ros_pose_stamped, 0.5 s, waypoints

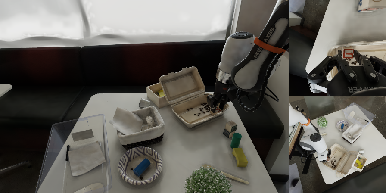R 482 -233 42, 12 -7 -99, 47 88 -1, 42. Camera 275 467 581, 56 -61 -56, -77 -64 -8
pose: {position: {x: 0.4819, y: -0.2326, z: 0.0416}, orientation: {x: 0.240, y: 0.968, z: -0.020, w: 0.067}}
gripper: {position: 0.0418}

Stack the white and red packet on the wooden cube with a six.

pose: {position: {x: 0.4880, y: -0.2319, z: 0.0327}, orientation: {x: 0.242, y: 0.967, z: -0.018, w: 0.082}}
